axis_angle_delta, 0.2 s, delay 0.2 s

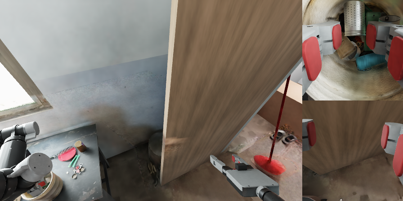R 382 -410 163, 74 0 -67, 1 -100 2, 106. L 252 598 66, -21 5 -98, 83 53 -15, 45. Base. Camera 78 3 921, 72 0 -70, 0 -100 0

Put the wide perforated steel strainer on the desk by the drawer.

right position: 0.0 0.0 0.0
left position: 0.0 0.0 0.0; gripper: 4.1
base: 0.0 0.0 0.0
